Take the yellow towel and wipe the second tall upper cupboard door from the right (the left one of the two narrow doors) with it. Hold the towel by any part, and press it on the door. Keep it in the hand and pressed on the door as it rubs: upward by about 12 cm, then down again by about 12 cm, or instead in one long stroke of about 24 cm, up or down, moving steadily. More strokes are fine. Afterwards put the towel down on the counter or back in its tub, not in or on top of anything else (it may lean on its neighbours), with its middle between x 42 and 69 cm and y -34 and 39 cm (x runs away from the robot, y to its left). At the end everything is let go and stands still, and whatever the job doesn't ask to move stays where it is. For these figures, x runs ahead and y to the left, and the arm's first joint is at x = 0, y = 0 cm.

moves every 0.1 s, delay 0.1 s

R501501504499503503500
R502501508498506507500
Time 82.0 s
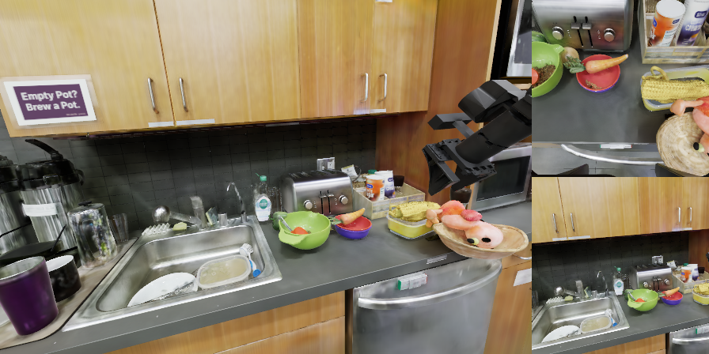C513 R611545370483568571597500523073

R502502514497510511500
R503505519495514515500
R502510522493517517500
R502512522492518519500
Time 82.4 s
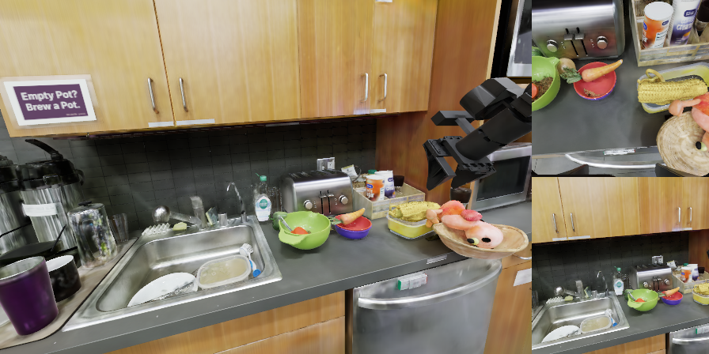C513 R613544374484567573599509513073

R502511522492520519500
R502510523493521519500
R501510523493521519500
R502512523493522518500
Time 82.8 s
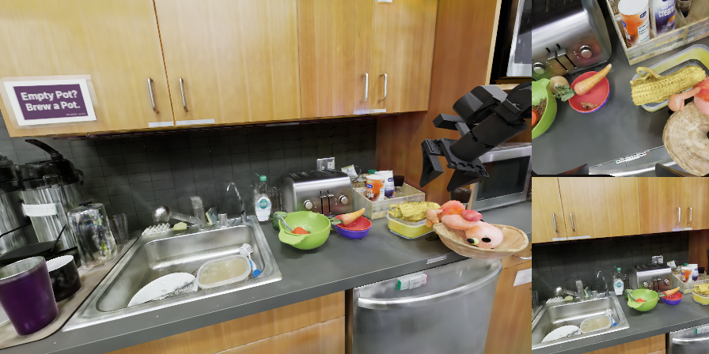C513 R614546380487569572597525493073

R503514524493523517500
R504516524493524516500
R506517524492525515500
R509518524492527514500
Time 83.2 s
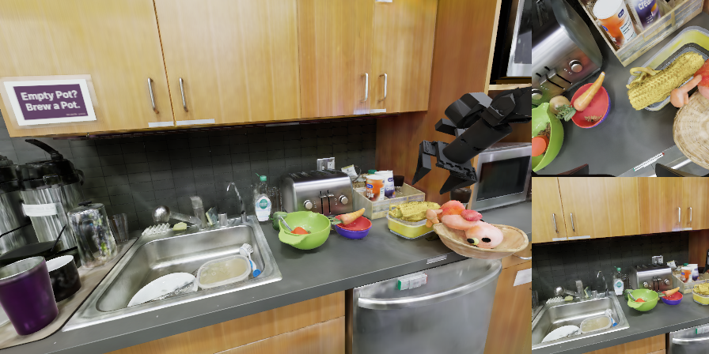C513 R614548387490571570588539473073

R510520524492528512500
R511523522491528511500
R511525522490529510500
R512527521490529509500
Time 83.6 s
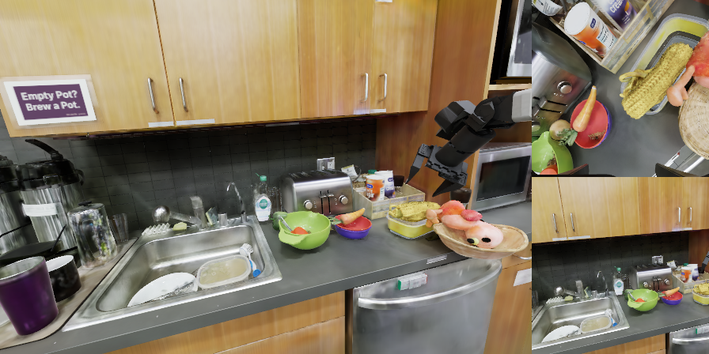C513 R615551394497573568574547452073

R513530519489530508500
R513532514487528507500
R511529507488522505500
R509528503488520504500
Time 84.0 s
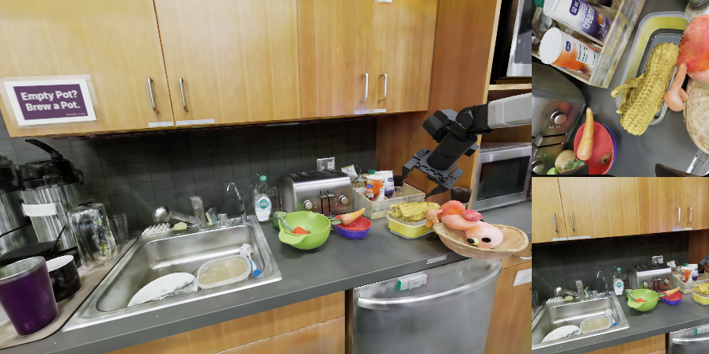C513 R617555403507576564555551434073

R509526500488518503500
R508526501488516502500
R508527500488515502500
R507528497488513501500
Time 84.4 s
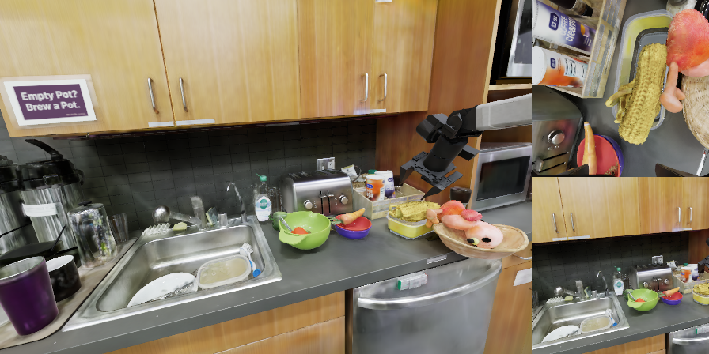C513 R619557406512579560542551425073

R507527496488513501500
R507527497489512500500
R506526497489511500500
R505524494490509500500
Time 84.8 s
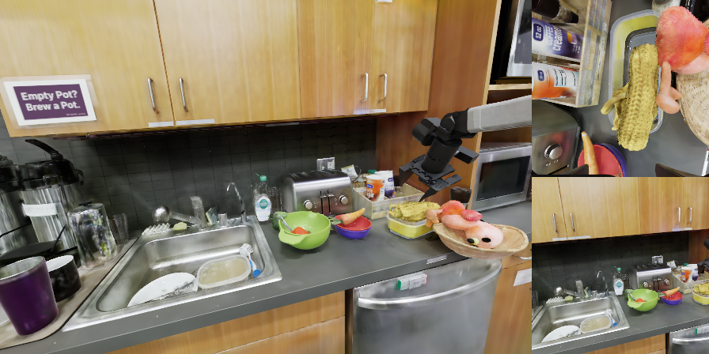C513 R620559408516581556533549419073

R504522492490506499500
R503520491491504499500
R503520492492503499500
R502521492492502499500
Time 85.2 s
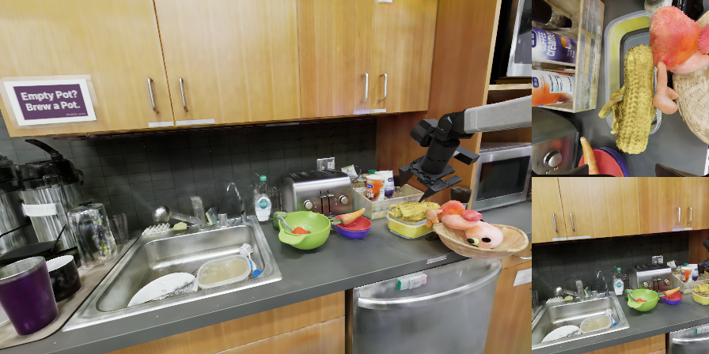C513 R620560408518582554529548417073

R502519492492502499500
R501514494494501499500
R500507496497500499500
hold
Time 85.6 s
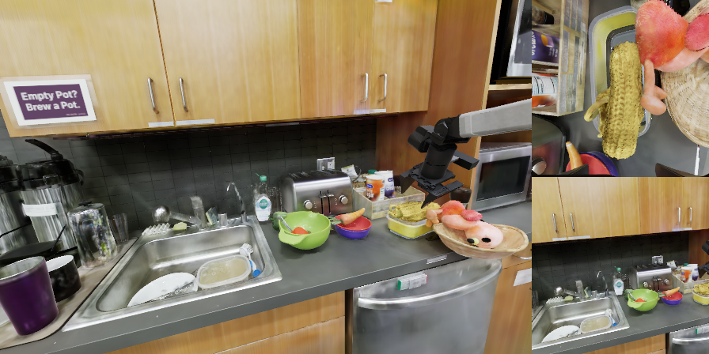C513 R621565407520586548528542413073

R499498500
R499498500
R499498500
R499498500
R499498500
R499498500
R499498500
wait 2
R500498501
R500497501
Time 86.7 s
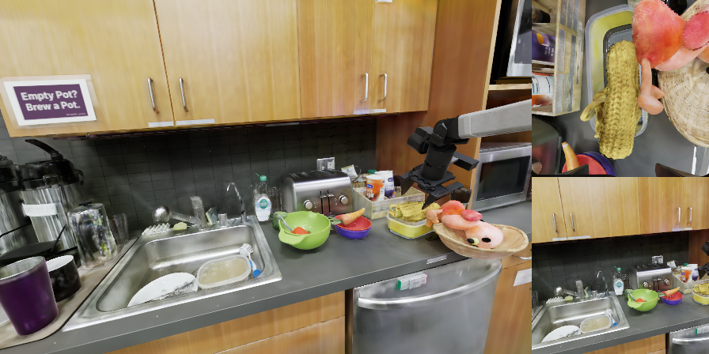C513 R621566406520586546528540413073

R500496502
R500496502
R500496502
R500496502
R500496501
R500497501
